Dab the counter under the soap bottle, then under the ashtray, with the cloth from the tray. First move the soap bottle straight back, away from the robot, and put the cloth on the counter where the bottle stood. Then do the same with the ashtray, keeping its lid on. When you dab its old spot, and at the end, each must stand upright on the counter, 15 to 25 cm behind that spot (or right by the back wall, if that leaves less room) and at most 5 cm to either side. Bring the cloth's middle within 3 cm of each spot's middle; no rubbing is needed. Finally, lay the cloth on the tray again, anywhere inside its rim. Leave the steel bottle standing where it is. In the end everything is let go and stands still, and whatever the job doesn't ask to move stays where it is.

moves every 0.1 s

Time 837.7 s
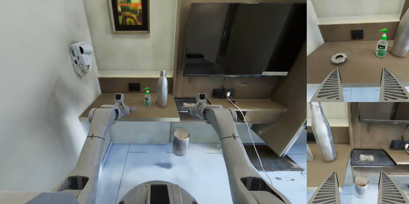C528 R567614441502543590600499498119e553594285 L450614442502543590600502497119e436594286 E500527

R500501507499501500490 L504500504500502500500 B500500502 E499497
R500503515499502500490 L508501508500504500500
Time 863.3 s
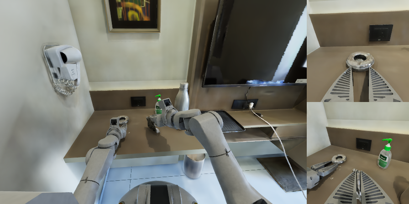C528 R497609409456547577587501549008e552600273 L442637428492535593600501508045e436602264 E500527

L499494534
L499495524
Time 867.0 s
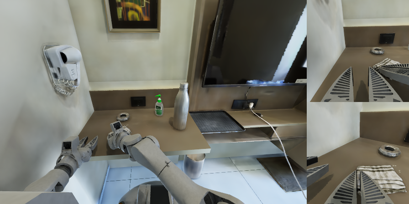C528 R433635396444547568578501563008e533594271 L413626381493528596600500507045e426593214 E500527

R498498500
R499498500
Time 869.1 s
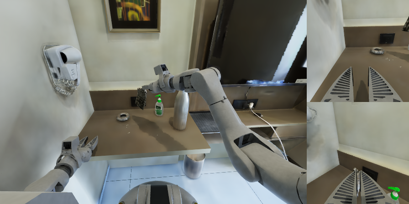C528 R486567431439535571576501565008e560579307 L413626381493528596600500507045e426593214 E500527

R558461530502502501492e535474523
R561464530501503501492e536472521
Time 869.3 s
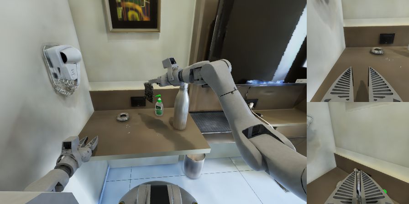C528 R497561436439534572577502564008e567574312 L413626381493528596600500507045e426593214 E500527

R568471533501505499492
R568478531500505499492
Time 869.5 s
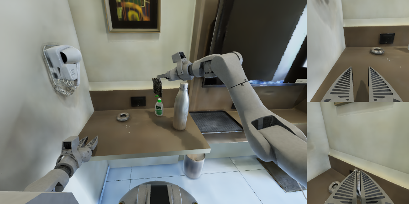C528 R510556443441534573578501562008e573569315 L413626381493528596600500507045e426593214 E500527

R570490529499506499492
R571499527499507499492
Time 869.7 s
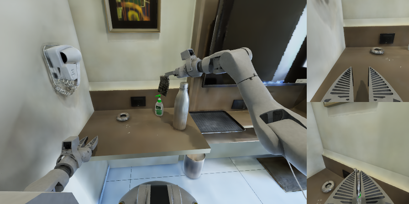C528 R523555448444535575581501559008e579565316 L413626381493528596600500507045e426593214 E500527

R572512522498508498492
R572521519497509497492
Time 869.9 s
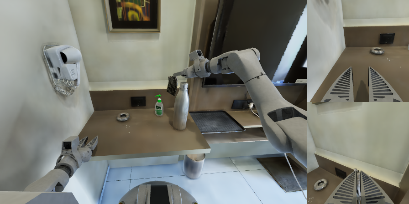C528 R537558452449537577584501555008e583563316 L413626381493528596600500507045e426593214 E500527

R569531513496509497492
R567536509496509498492
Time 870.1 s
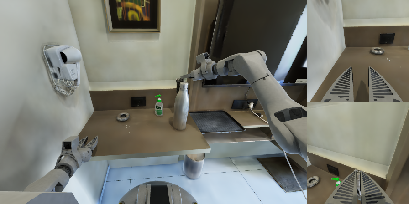C528 R550563455454540580587501550008e587563314 L413626381493528596600500507045e426593214 E500527

R565545503496509498492
R563549500496509498492
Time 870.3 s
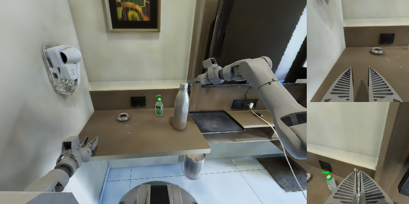C528 R562571455460542581590501544008e590565311 L413626381493528596600500507045e426593214 E500527

R563552498496510498492
R563552497496510499492
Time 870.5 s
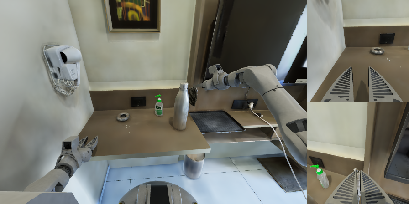C528 R571578455464544582592501540008e592567309 L413626381493528596600500507045e426593214 E500527

R563552496497511499492
R564550496497511499492
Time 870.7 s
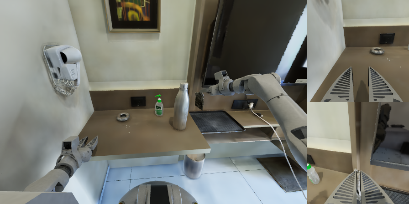C528 R587590455472546584595501531008e594570305 L413626381493528596600500507045e426593214 E500527

R563550496497510499492
R566548497498511499492
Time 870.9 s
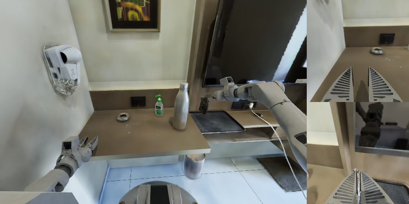C528 R599598455478547586597501525008e595572303 L413626381493528596600500507045e426593214 E500527

R564548497499511499492
R561549497500511500492
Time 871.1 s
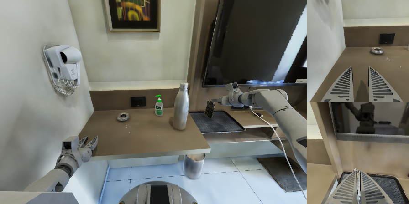C528 R612607455485547587599500517008e595573302 L413626381493528596600500507045e426593214 E500527

R543547496500509500492
R525546495499508500492
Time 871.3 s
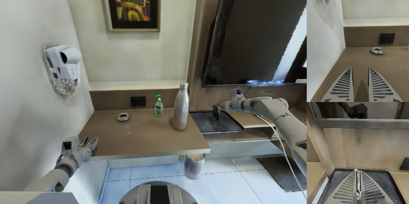C528 R619616454490546588599500511008e594575301 L413626381493528596600500507045e426593214 E500527

R496541495499505500492
R474538494
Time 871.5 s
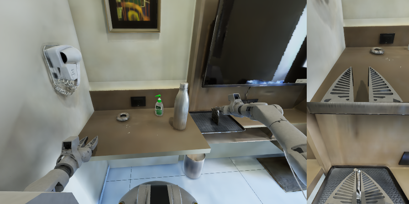C528 R618623454493547588600500508008e592578300 L413626381493528596600500507045e426593214 E500527

R460538493
R457539493
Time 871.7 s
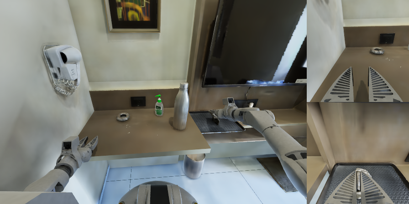C528 R610629453493546588600500507008e588582298 L413626381493528596600500507045e426593214 E500527

R460542494
R464544494
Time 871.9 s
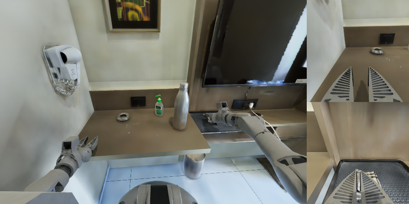C528 R604634453493546588600500508008e585584297 L413626381493528596600500507045e426593214 E500527

R472542494
R477538494
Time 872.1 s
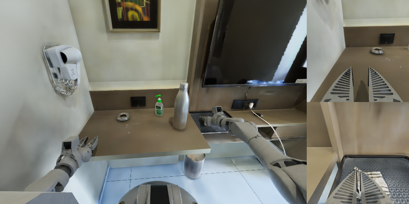C528 R597643452493546588600500508008e580586296 L413626381493528596600500507045e426593214 E500527

R485528495
R490521496
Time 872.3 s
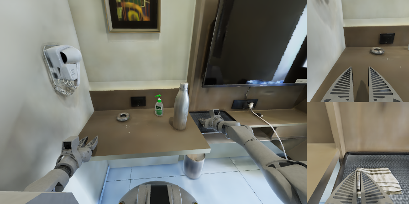C528 R595647452493546588600501508008e579587296 L413626381493528596600500507045e426593214 E500527

R495512497
R498505498
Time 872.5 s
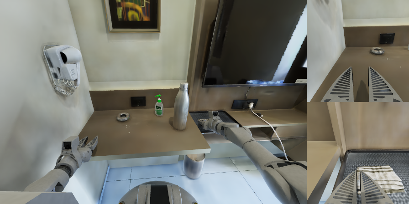C528 R593650451493547588600501508008e577587296 L413626381493528596600500507045e426593214 E500527

hold
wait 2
R500502499500501500514
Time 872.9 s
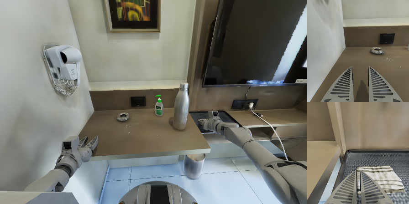C528 R593650452493547588600501508008e577587296 L413626381493528596600500507045e426593214 E500527

R500502499500501500514
R500499498500500500516
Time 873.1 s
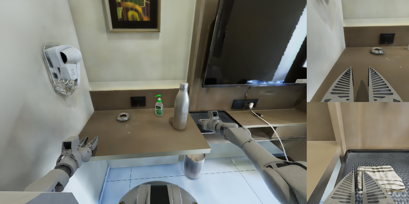C528 R593650452493547588600501508020e577587296 L413626381493528596600500507045e426593214 E500527

R501495498500500500506
R502488493500501500512
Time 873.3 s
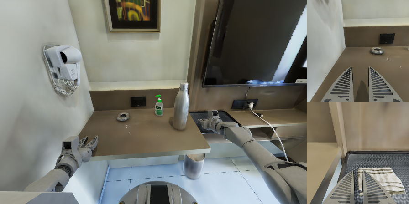C528 R593647451493546589600500508026e578588295 L413626381493528596600500507045e426593214 E500527

R503482489499501500511
R503476478499500500519
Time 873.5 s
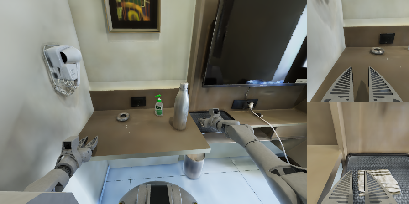C528 R593642449493546589600500508036e580590291 L413626381493528596600500507045e426593214 E500527

R504471471499500500514
R504476467499500500516
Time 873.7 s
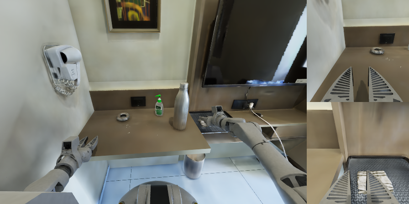C528 R594635444493545589600500508048e584592285 L413626381493528596600500507045e426593214 E500527

R503479467499500500511
R502488474498500500509
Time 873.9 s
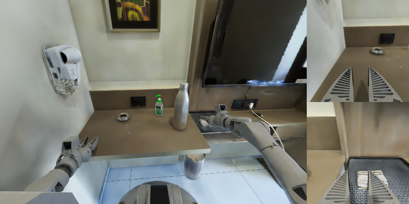C528 R594630438493546589600500508056e586594280 L413626381493528596600500507045e426593214 E500527

R501494482498500500505
R501499491
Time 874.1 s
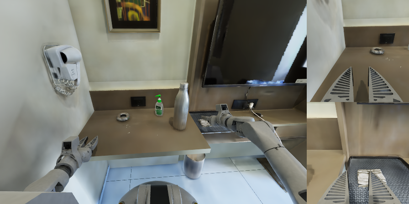C528 R594628436493546588600500508058e587594278 L413626381493528596600500507045e426593214 E500527

R501502496
R501503497
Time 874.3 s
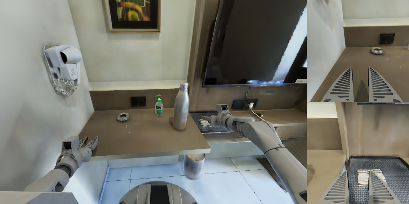C528 R594628436493546588600500508059e587594278 L413626381493528596600500507045e426593214 E500527

R501503497
R502502498
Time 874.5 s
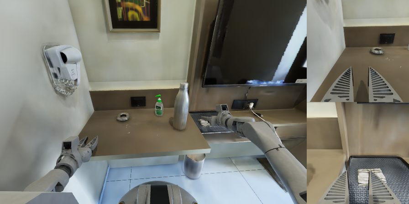C528 R594629435493547588600500508059e587594278 L413626381493528596600500507045e426593214 E500527

R502501499
hold
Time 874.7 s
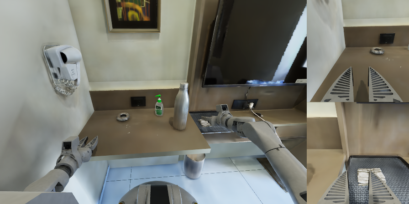C528 R594629435493547588600500508059e587594278 L413626381493528596600500507045e426593214 E500527

hold
hold
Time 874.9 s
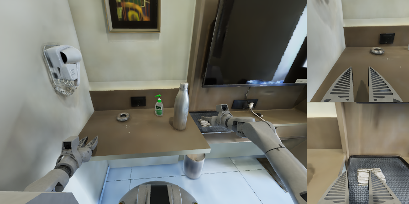C528 R594629435493547588600500508059e587594278 L413626381493528596600500507045e426593214 E500527

hold
hold
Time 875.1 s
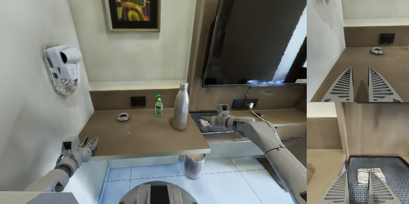C528 R594629435493547588600500508059e587594278 L413626381493528596600500507045e426593214 E500527

hold
hold
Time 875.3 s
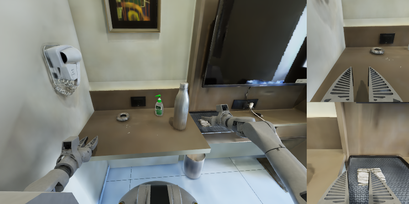C528 R594629435493547588600500508059e587594278 L413626381493528596600500507045e426593214 E500527

hold
hold
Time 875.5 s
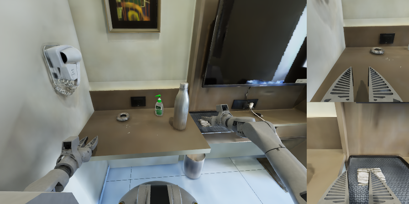C528 R594629435493547588600500508059e587594278 L413626381493528596600500507045e426593214 E500527

hold
hold
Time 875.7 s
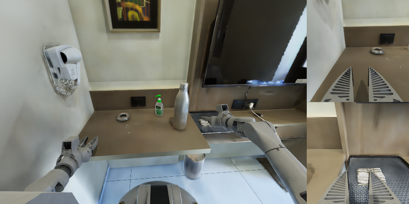C528 R594629435493547588600500508059e587594278 L413626381493528596600500507045e426593214 E500527

done
